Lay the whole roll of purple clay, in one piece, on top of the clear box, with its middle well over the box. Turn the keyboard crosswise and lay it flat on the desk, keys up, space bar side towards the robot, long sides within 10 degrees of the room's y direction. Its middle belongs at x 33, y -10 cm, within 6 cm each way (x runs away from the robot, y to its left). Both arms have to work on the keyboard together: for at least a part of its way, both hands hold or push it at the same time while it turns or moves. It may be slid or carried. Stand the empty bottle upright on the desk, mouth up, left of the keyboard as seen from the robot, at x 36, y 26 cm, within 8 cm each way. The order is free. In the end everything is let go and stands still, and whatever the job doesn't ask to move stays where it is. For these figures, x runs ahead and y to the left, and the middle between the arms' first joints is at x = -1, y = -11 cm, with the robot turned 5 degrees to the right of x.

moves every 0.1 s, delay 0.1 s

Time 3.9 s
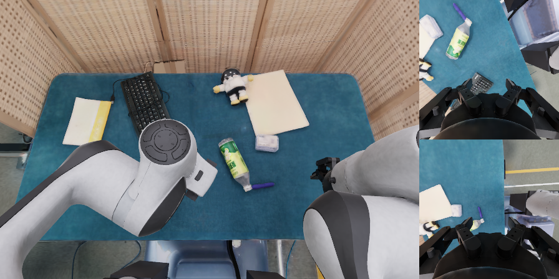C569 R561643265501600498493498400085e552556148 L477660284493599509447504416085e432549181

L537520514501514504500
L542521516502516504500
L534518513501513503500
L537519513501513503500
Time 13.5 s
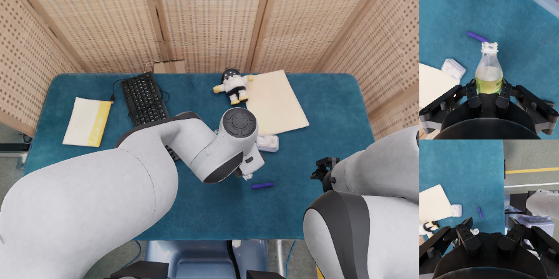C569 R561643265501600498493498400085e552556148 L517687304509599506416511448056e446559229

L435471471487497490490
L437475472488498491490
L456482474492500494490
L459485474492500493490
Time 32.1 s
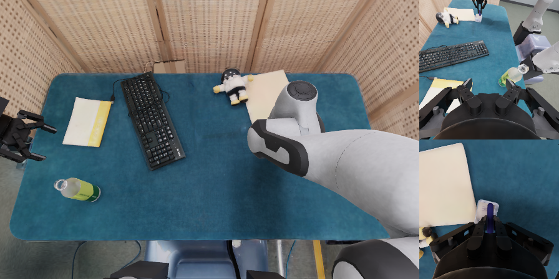C569 R554701322502600499512498401014e555565232 L377664306562577488499486401085e405562230

R500508513501498503490
R500505514501498503490
R500503514501498503490
R500502514501498503490
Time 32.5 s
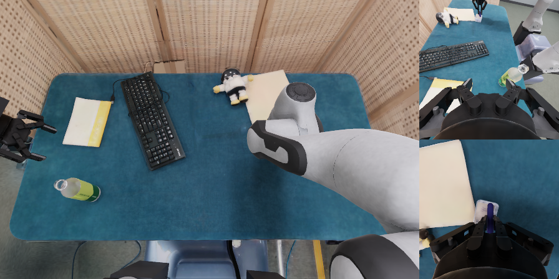C569 R554703322502600498512498401014e555566233 L377664306562577488499486401085e405562230

R500501513501498503490
R500502513501498503490
R500502511501498502490
R500502508
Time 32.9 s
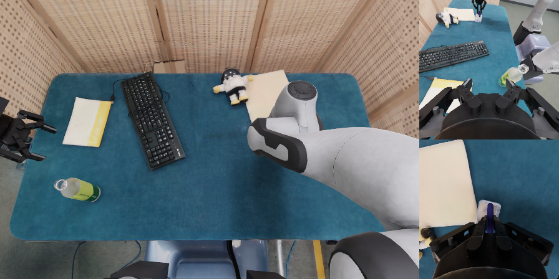C569 R554703324501600499513498401014e556566234 L377664306562577488499486401085e405562230

R499502504
R498501501
hold
R498499499
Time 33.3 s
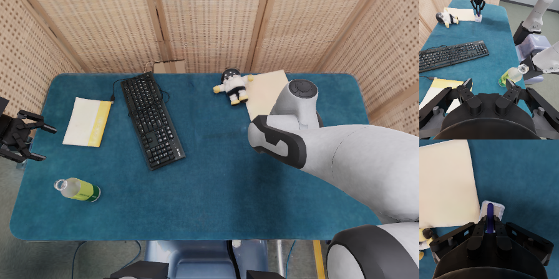C569 R554704326500600499514499401014e556567235 L377664306562577488499486401085e405562230

R498498499
R498498499
R499498499
R499498499
R500498499
R500498499
R500498499
R500498499
R500498498
R500499498
R500499498
R500500498
R500500498
R500500498
R500505498
R500511498
R500510498500501500528
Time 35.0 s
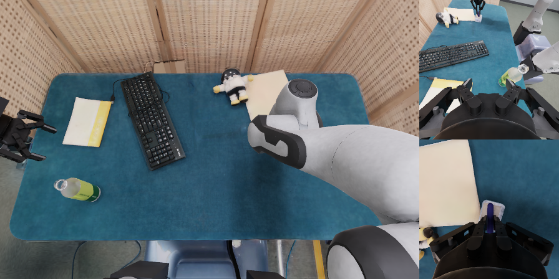C569 R554703326500600499514499401014e556567235 L377664306562577488499486401085e405562230

R500509500500501500528
R500507502500501500527
R500506503500501500518
R500506503501501500509
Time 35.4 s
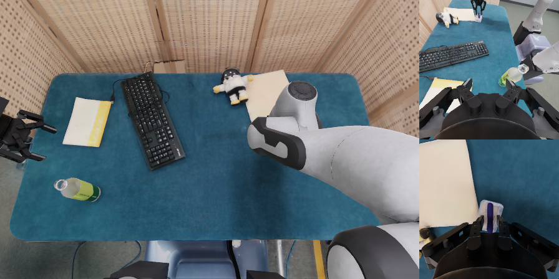C569 R554704325500600499514499401037e556567235 L377664306562577488499486401085e405562230

R500506503
R500506503
R500505502
R500504502
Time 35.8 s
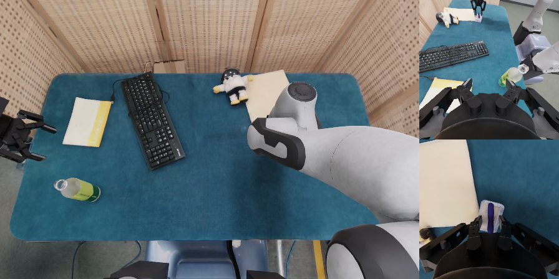C569 R554705325500600499514499401042e556568236 L377664306562577488499486401085e405562230

R500502502
R500500502
R500499502
R500489502500499500500 L503502503500499501500
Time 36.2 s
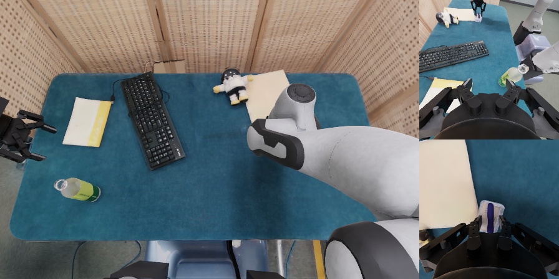C569 R554706325500600499513499401042e556568236 L377664306562577488499486401085e405562230

R500481502 L506504505500498502500
R494468502499497500500 L511508509500497504500
R488456501498496501500 L515512512500496506500
R485453499498495501500 L517514513500494508500
